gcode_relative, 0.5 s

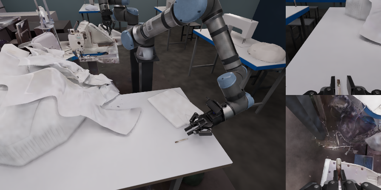R 247 6 236, -9 31 -95, 99 16 -4, 7. L -62 946 28, 90 8 -42, 9 -100 0, 22. Camera 251 1348 616, -17 -77 -62, -98 21 0

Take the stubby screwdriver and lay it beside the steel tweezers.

T1 G91 G1 X-2.6 Y6.9 Z26.8 A1.6 B2.8 C-5.0 S0.0
T2 G91 G1 X0.0 Y0.0 Z0.0 A0.0 B0.0 C0.0 S21.6
